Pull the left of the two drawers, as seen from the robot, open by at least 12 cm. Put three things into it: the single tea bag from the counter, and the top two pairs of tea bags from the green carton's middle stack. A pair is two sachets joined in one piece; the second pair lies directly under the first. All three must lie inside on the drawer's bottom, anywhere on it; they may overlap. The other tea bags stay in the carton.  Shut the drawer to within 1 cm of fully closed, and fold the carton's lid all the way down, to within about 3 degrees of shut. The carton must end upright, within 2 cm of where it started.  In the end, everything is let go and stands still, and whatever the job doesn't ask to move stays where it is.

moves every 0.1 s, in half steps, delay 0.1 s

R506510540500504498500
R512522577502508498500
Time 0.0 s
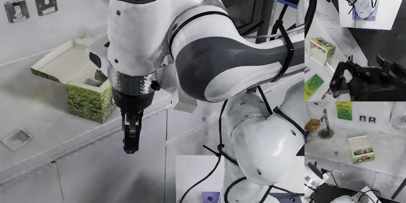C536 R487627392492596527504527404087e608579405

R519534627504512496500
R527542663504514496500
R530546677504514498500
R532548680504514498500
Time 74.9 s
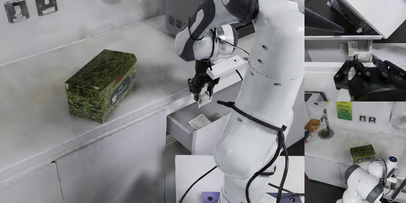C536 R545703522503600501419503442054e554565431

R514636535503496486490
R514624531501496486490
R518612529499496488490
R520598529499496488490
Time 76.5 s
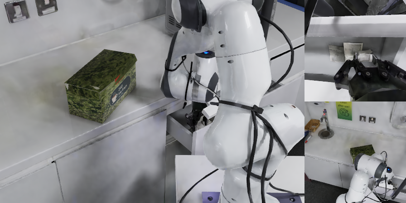C536 R545740530503599510420508441054e537583461

R491512523506498502490
R493512520
R493512520
R495512516
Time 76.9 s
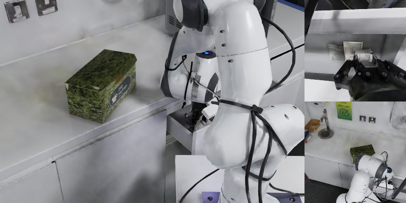C536 R544740531502599511420508441054e538584462

R497512512
R500510504
R502504500
R500496502
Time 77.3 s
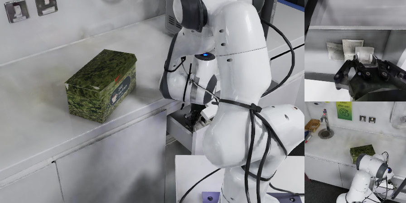C536 R544742532502599512420509440054e538585464

R498488502
R498486500
R498488498
R498488496
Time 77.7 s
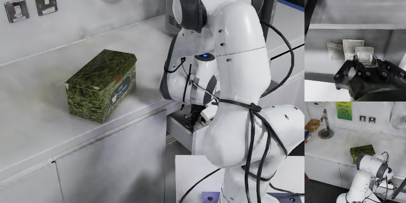C536 R544742533502599512420509440054e538586465

R498490496
R500492494
R500494492
R501498490
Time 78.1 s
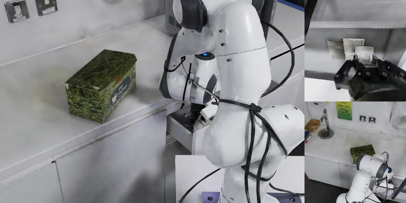C536 R544741534502599513420509440054e538585464

R501498490
R502500492
R500500496
hold
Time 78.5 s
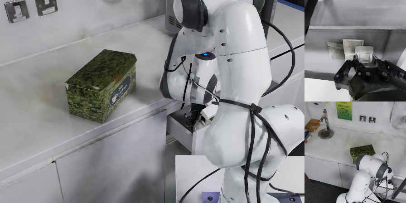C536 R544741533502599513420509440054e538585464

hold
hold
R500500500498500500522
R500500500498500500522
R500500500500500500522
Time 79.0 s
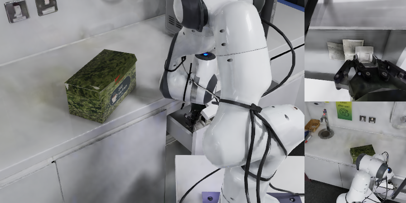C536 R544741532502599512420509440060e538585464

R500498502500500498515
R506474496496500496507
R511450489492500492500
R513410481489500491500
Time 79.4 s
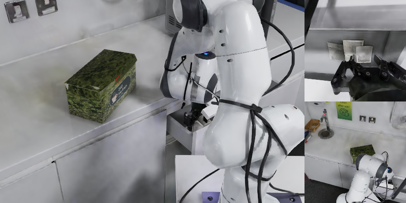C536 R545739532503599510421508440076e537583460

R513380473489502489500
R506356466495504488500
R500346462501504490500
R504362434504506492500
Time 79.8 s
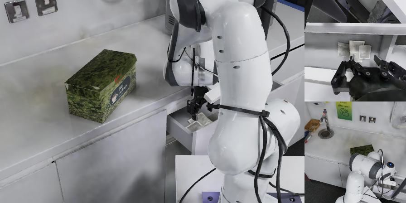C536 R548721531510599506422512438076e539574447

R511386411504506496500
R507428419504506500500
R516462401504504502500
R526484386504504502500
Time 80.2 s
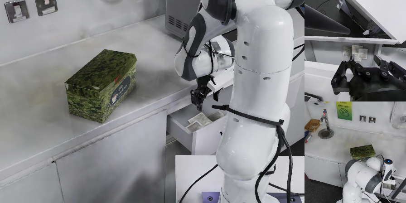C536 R551708520515599507422516439076e554565431

R533506380504504498500
R536518384504504500500
R522540425506504502500
R506560466506504502500
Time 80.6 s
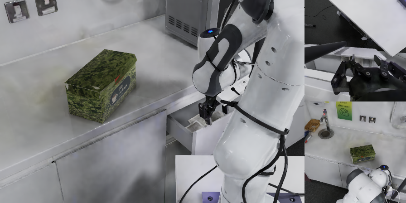C536 R558711501517599505422516439076e566563424

R496572498508504502500
R501582516506504496500
R507566522506502494500
R511546525505500490500
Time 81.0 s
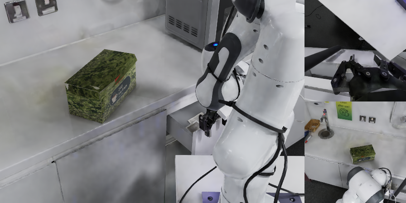C536 R556720498513599505420513441076e561564427

R512526527506498492500
R506510530506498496500
R504502532506500498500
R502500532506500498500
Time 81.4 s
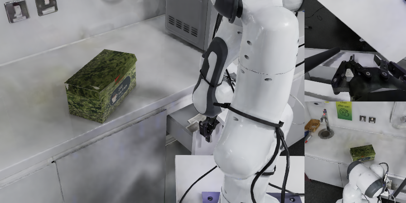C536 R557723498515599506421515441076e554565433

R503502524
R503504516
R502504508
hold
